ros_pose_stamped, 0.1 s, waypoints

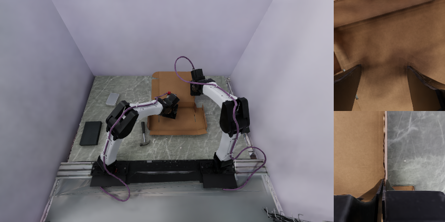R 464 -210 112, 60 -7 -79, -2 -100 7, 2. L 347 -26 20, 48 -14 -86, -27 -96 1, 70. Camera -124 5 855, 52 -3 -86, -2 -100 2
right_pose: {position: {x: 0.4645, y: -0.2101, z: 0.1118}, orientation: {x: 0.947, y: 0.005, z: 0.319, w: 0.037}}
right_gripper: {position: 0.0016}
left_pose: {position: {x: 0.3473, y: -0.0265, z: 0.0197}, orientation: {x: 0.957, y: -0.128, z: 0.258, w: 0.038}}
left_gripper: {position: 0.0697}

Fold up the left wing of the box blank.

right_pose: {position: {x: 0.4595, y: -0.2097, z: 0.1116}, orientation: {x: 0.950, y: 0.011, z: 0.310, w: 0.037}}
right_gripper: {position: 0.0000}
left_pose: {position: {x: 0.3451, y: -0.0209, z: 0.0126}, orientation: {x: 0.959, y: -0.119, z: 0.255, w: 0.034}}
left_gripper: {position: 0.0696}
